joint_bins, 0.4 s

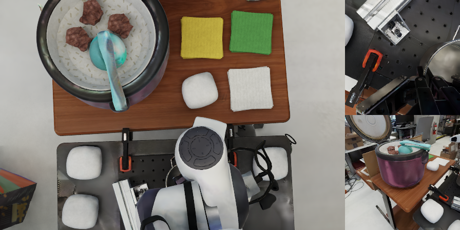R joints 7 -3 -16 -171 -22 157 -17, 255 -41 62, -19 -10 -98, -49 87 1, 4. Camera 328 50 1003, 7 -2 -100, 0 -100 2

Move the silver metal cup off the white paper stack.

128 137 128 130 127 136 129 0
